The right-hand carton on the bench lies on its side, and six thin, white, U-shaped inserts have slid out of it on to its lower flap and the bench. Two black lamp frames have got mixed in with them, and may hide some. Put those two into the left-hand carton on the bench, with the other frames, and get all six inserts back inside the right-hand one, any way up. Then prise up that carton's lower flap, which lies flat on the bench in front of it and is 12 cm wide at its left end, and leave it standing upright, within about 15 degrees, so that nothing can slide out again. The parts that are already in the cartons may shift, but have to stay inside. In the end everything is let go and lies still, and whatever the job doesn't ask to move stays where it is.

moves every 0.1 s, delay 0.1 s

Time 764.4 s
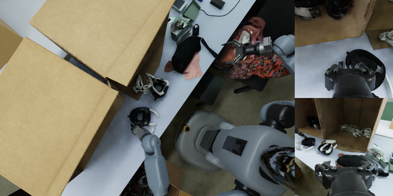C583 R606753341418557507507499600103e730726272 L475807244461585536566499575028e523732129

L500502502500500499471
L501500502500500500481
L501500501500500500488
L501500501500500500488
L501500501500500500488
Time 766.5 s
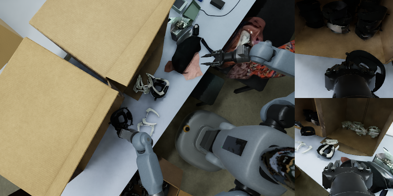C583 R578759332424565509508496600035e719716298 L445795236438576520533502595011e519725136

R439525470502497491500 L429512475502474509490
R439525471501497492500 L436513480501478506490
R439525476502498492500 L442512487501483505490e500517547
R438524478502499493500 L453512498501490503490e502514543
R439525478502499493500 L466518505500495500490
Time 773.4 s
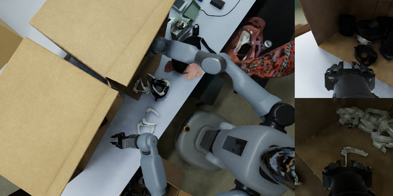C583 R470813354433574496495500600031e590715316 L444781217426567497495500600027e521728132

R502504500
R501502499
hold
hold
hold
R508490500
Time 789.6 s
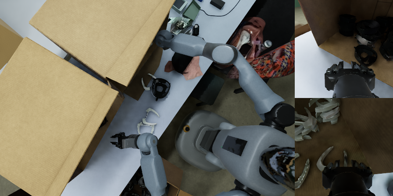C583 R505811395473586542584500554039e600709325 L444781217426567497495500600027e521728132

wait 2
R504488495
R507474490
R504457476499499502500
R502452463499498503500
R501467440498495502500
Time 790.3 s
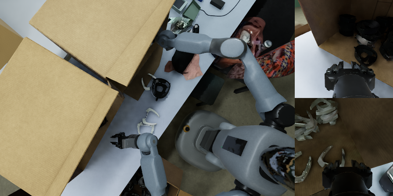C583 R510802390474586543585499553039e607701329 L444781217426567497495500600027e521728132

R501482425498493502500e531489513
R502492417498492502500e526499511
R503495418497493503500
R505499418497493502500
R504495420498493502500
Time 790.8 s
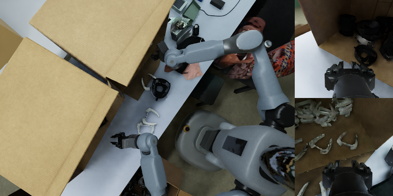C583 R513796355468587539580503560039e619696335 L444781217426567497495500600027e521728132

R503494421499493503500
R504496421499493502500e495506499
R504497421498493502500e490509497
R506503420497494502500
R508506422498493501500
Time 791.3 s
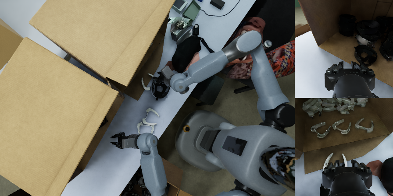C583 R515795314461586533573507568039e615697333 L444781217426567497495500600027e521728132

R507505422499493501500
R508506423499494502500
R508508422498493502500
R509511424498493501500
R508511426499494501500
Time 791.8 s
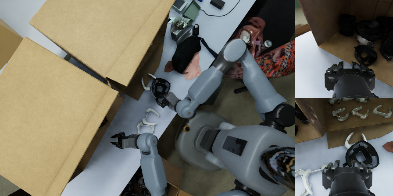C583 R518798280455585528566510574039e602701326 L444781217426567497495500600027e521728132

R506510439499495501500
R505509453499496500500
R502505478e485497486
R500502493e493494494
R496497503
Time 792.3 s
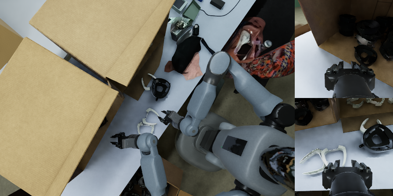C583 R522804257454586524562511578039e588705316 L444781217426567497495500600027e521728132

R495495501
R496496501
R496496501
R497497501
R498498501
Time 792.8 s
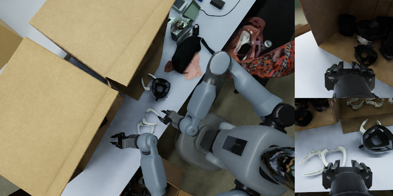C583 R521803257453585524561511578039e588704315 L444781217426567497495500600027e521728132

hold
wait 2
R493511503
R487523506
R488530508
R491530507
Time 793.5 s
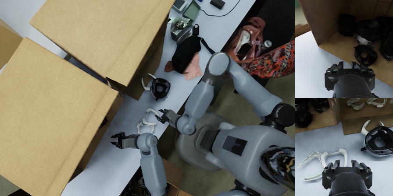C583 R516807259452585524561512578039e587706315 L444781217426567497495500600027e521728132

R493523505
R496519503
R499511500500500500460e497501497
R502507499500500500460e498498498
R503503500500500500472
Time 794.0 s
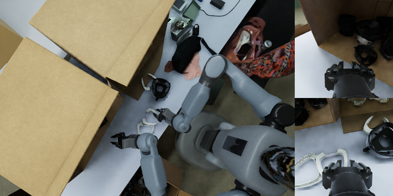C583 R513815261453585524562512578014e586710313 L444781217426567497495500600027e521728132

R501500500500500500486
R501500499500500500486
R501500499500500500486
R501489500
R501478500
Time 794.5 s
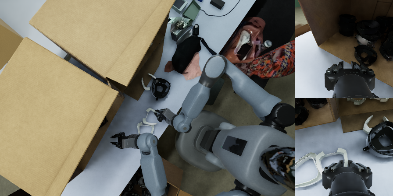C583 R513814261453585524562512578014e586709313 L444781217426567497495500600027e521728132

R499471500
R499471499
R500482499
R500493499
hold
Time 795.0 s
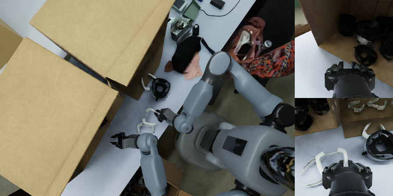C583 R513803261452584524562513578014e587703315 L444781217426567497495500600027e521728132

hold
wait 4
R495492515
R491484529501500499490
R481477550502502501490
R476477560502502501490
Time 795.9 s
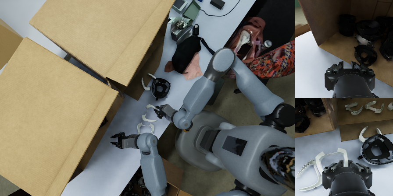C583 R512800269454585525561511578015e592700319 L444781217426567497495500600027e521727132

R475481570503502501490 Le497489499
R474484570503502501490e526498518 Le497486499
R475489572503503500490e522504515 L510498509499506501500
R475494571502503500490 L523500521499511500500
R478502571502503500490 L541504537497518498500
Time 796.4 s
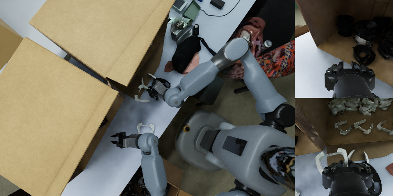C583 R500792302454584530563507577015e603696327 L446780220425567500500500600027e520725132

R478504573502503500490 L549504546496522498500
R479506573503503500490 L554505551497524498500
R479509574503503500490 L554505552497524498500
R480514573503502499490 L553507550497524498500
R480515573503503499490 L553508550497524498500
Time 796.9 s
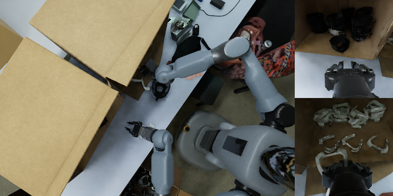C583 R488793336455582534564504576015e604698328 L470783242432569524538506592027e519725135

R480517573503503499490 L553511547496523498500
R480518573503503500490 L553513548496523498500e496506522
R486521561502503500490 L552515547496523498500e496506524
R492524548502503499490 L552518545496522498500
R497523526 L551519544496522498500
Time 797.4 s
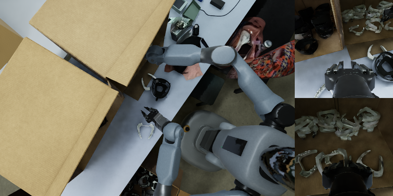C583 R477801369456581538566501575014e594706321 L499789270450573546575510566027e517728146

R501520511 L549519543496522498500
R502513503500501500526 L537516533497517499500
R501509499500500500526 L527514525497512499500e494482524
R501505499500500500522 L513509511498506499500e494481515
R501505499500500500507e497497498 L502503503
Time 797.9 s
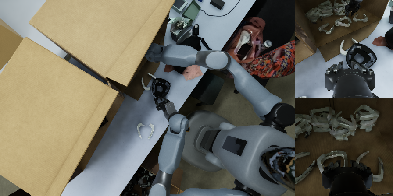C583 R477805372457581540567500574036e591711318 L516795285465576555590510543027e516727158

R501505499e497497498 L497503497
L498503497
R497497500 L499503497
L499503497
L499502498
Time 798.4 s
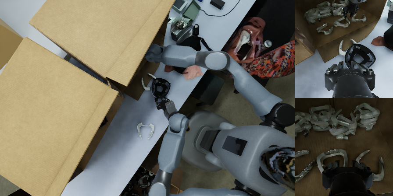C583 R478807372457581539567500574039e590711318 L516795286466576555590510542027e515725159

hold
hold
hold
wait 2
R505489496
R510477491
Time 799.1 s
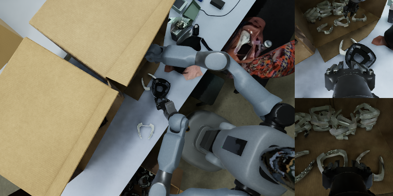C583 R478806372457581540567500574039e592709318 L516795285466577554590510542027e515724159

R516464485 Le496483504
R520460478 Le495479505
R535465472 L495508508
R548472467 L493521515
R556480463 L490527515
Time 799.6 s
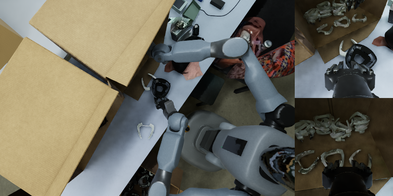C583 R494788364457580541569500572039e609695329 L515799288466576555590510542027e515721162

R555482460 L488525514e500496520
R544488467 L491518511e499492518
R534493474 L491512507
R518497486 L494504504500500501472
R507499494 L498502501500500501472
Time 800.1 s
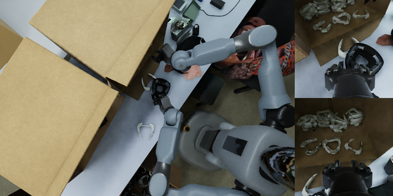C583 R513782352457581539568500574039e628688336 L511807293466577554590510542018e515722168

L501501500500500500482
L500501500500500500488
L500501500500500500488
L501501500500500500488
L501490499
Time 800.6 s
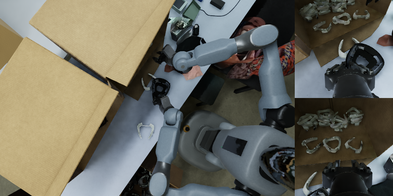C583 R513782351457581539567500574039e629688336 L511806293465576554590511542012e515721168

L500479499
L499470501
L497467502e496476499
L499479501e497481500
L498490501
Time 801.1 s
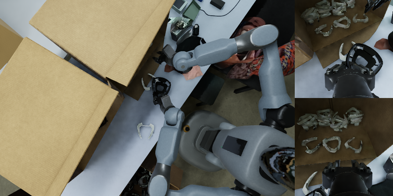C583 R513782351457581539567500574039e629688336 L511797293466577554590510542011e514716168

hold
L499498500
L499498500
L499498500
L498498500
L498498500
hold
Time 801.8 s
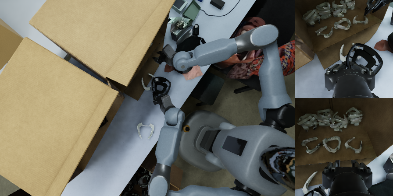C583 R513782351457581539567500574039e629688336 L511796293466577554590511542011e514713167

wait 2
L494496483500497500490
L489492467501495500490
L479487450501492500490
L476485442501491500490
L468483440502490500490
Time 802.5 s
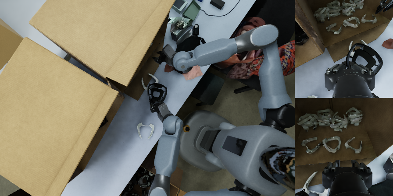C583 R513782351457581539567500574039e629688336 L504792278461576551586510551011e514711154

L466483442502490499490
L459484446502489499490
L454485450502489500490
L449487452501488500490e515500461
L445488453501488500490e514501467
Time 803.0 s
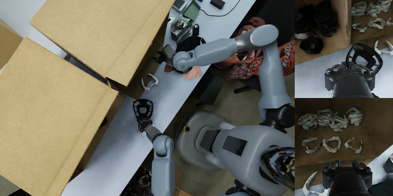C583 R513782351457581539567500574039e629688336 L480784247451575544573508568011e519707127

L442491454502487499490
L441494453501487499490
R499501483500497499492 L438493456501487500490
R497502466500494499492 L437494456501487500490
R494503442500490499494 L436497456502487500490
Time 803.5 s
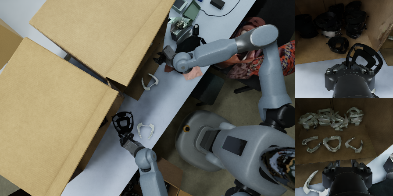C583 R513782348456581539566499575036e628688336 L454781227444575535558505581011e524706116

R495504431501489498500 L435499456502487500490
R495506424501488498500 L434504457501487500490
R495508423500488498500 L434507458501487500490
R497512424500488497500 L435512461501488500490
R498516424500488497500 L435516460500487500490
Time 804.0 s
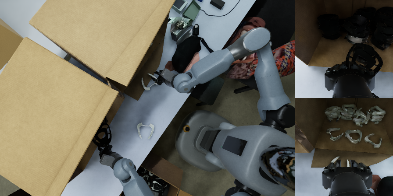C583 R509783311451581531549496587032e616687332 L419782206437574525538501592011e523708120

R499519425499488497500 L437525461500488499490
R499520426499488497500 L439533464501488499490
R499521427500488497500 L447538472500490499490
R499521426500488497500 L456538483499493500490
R499522427500489497500e459520472 L463529497499496500490
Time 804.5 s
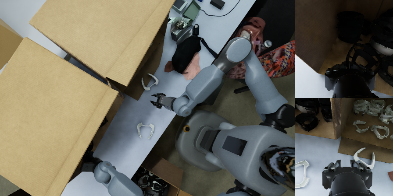C583 R507790274448583521530494595032e597690321 L392797195435574516524499597011e517714137

R498523429500489497500e461524470 L467521502
R498525430500489497500 L479515499
R497525431501490497500 L492516491
R498522444500492498500 L498512489499498500517
R499518458500494498500e483528479 L500507499500500500517
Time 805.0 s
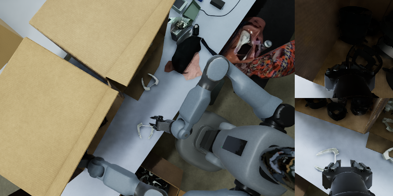C583 R505799243448584513513492599032e580697307 L384805195435574514521500598012e515721155

R500512480500497499500e494522492 L501502504500501500514
R503508490 L502503500499500500505
R502504499 L502503500
R502504499 L501503500
R502504499 L501502500
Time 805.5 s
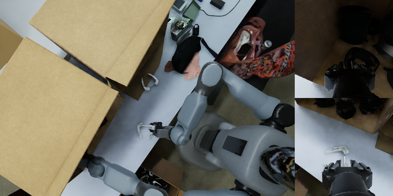C583 R504802236448584512509492599032e577703303 L384805196434574514521500598027e515721156

R502504499
R502503499
R501502499
hold
hold
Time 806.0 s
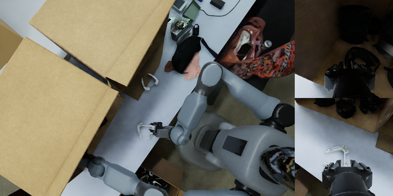C583 R504802235448585511509492599032e577703303 L384806196434574514521500598027e515721154

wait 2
L507489499
L514478497
L523463496501501500540
Re502508503 L531457499502502500540
R494512501e501516500 L545461493502502500532
R487524503 L556469486501502500514
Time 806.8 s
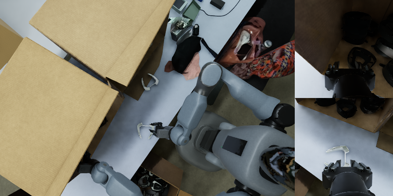C583 R504803235448585511509492599032e577705303 L394792190434574513519501598060e518713133

R485528504 L562478481
R485525504 L562479483501503500500
R488518504 L550484487
R491513503 L538489491
R495506501500500500468 L520494499
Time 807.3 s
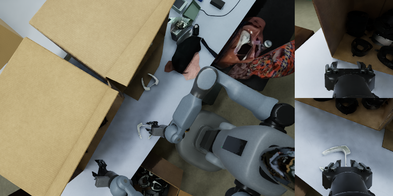C583 R498814236448585511509493599032e575712300 L420783178435575513521501598069e531707106

R499502500500500500468 L507496500
R500500500500500500479 L500497502
L499498500
L499498499
L499498499
L499498499
R500489500
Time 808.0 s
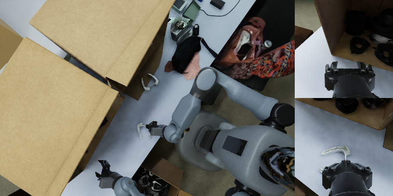C583 R497816236448585511509493599002e575712300 L424782178435575514522500598069e534706102

R500477500
R498468500
R495465501
R497478501
R497489501e502499503
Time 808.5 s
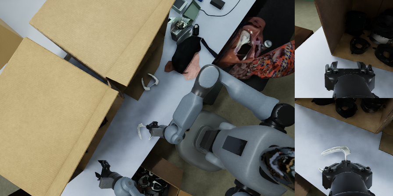C583 R498805236449585511509493599002e576708301 L424782178435574514522500598069e534706102

R498496502e501502502
hold
hold
hold
R502498516500501501499
R504496532500503501499
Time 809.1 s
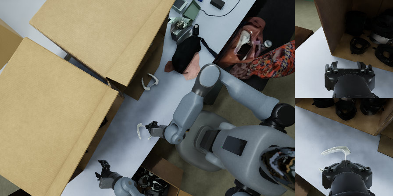C583 R498804238448585511509493599002e579707305 L424782177435574514522500598069e534706102

R505492553500505502499
R503487562500505504499
R501488570500506504499
R500489568500506504499
R496489570500506504499
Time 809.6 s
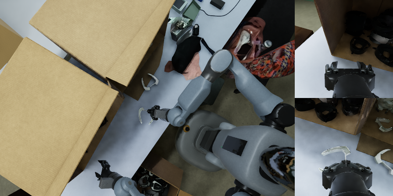C583 R500802266447583515518494598002e592704319 L424782177435574514522500598069e534706102

R493490569500506504499
R488491571500506504499
R485492572501507504499
R481494572501508504499
R477495570500507504499
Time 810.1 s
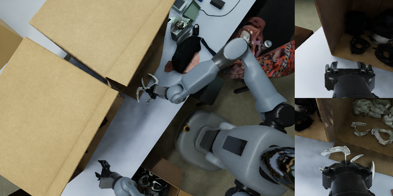C583 R496800299444580520529496596002e606702329 L424782177435574514522500598069e534706102

R470497569500507504499
R465499567501508504499
R455503556501507504499
R447504549500507503499
R441504540500506503499
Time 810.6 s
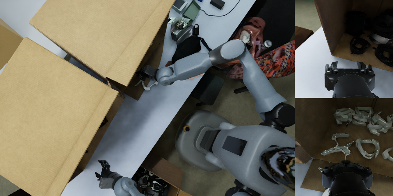C583 R479800328441577526539499592002e603705327 L424782177435574514522500598069e534706102

R438503536501506503499
R450508526501505502499
R463510521501505502499
R483513515501503501499
R496514509
